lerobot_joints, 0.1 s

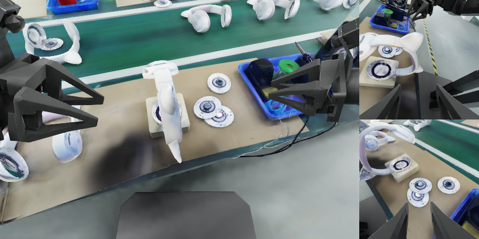R joints -18 66 25 -128 -73 19 41, 428 -166 154, 37 78 -50, 90 -43 0, 32. L joints 78 -81 -88 131 99 -29 -31, 348 152 207, 2 -89 -45, -93 -18 31, 49. Torso joints 160. Base. Camera 220 27 397, 50 0 -87, 0 -100 0
{"right_j1.pos": -18.1, "right_j2.pos": 65.7, "right_j3.pos": 24.5, "right_j4.pos": -127.9, "right_j5.pos": -72.6, "right_j6.pos": 19.2, "right_j7.pos": 40.9, "right_grip.pos": 32, "left_j1.pos": 77.8, "left_j2.pos": -81.2, "left_j3.pos": -88.1, "left_j4.pos": 131.0, "left_j5.pos": 99.0, "left_j6.pos": -29.2, "left_j7.pos": -31.2, "left_grip.pos": 49, "t1.pos": 160.0, "forward.pos": 0.0, "left.pos": 0.0, "turn_left.pos": 0.0}

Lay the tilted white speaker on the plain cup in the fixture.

{"right_j1.pos": -18.1, "right_j2.pos": 65.4, "right_j3.pos": 25.3, "right_j4.pos": -127.9, "right_j5.pos": -70.0, "right_j6.pos": 17.1, "right_j7.pos": 40.8, "right_grip.pos": 32, "left_j1.pos": 77.8, "left_j2.pos": -81.2, "left_j3.pos": -88.1, "left_j4.pos": 131.0, "left_j5.pos": 99.0, "left_j6.pos": -29.2, "left_j7.pos": -31.2, "left_grip.pos": 50, "t1.pos": 160.0, "forward.pos": -0.1, "left.pos": -0.1, "turn_left.pos": 0.0}
